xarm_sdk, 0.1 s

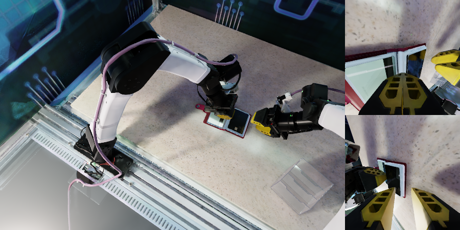R 354 -76 32, -6 68 -73, 7 -73 -68, 33. L 338 17 18, 5 -56 -83, 11 -82 56, 0. Camera -83 -10 705, 41 25 -87, 52 -85 0
right.set_servo_cartesian([354.2, -75.7, 32.5, -136.9, -0.3, 5.0])
right.set_gripper_position(292)
left.set_servo_cartesian([337.6, 17.4, 18.4, 146.1, 1.1, 6.5])
left.set_gripper_position(0)

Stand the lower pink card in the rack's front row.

right.set_servo_cartesian([347.4, -70.0, 30.3, -135.5, 0.4, 6.0])
right.set_gripper_position(302)
left.set_servo_cartesian([338.4, 16.5, 17.5, 146.0, 0.9, 6.5])
left.set_gripper_position(3)
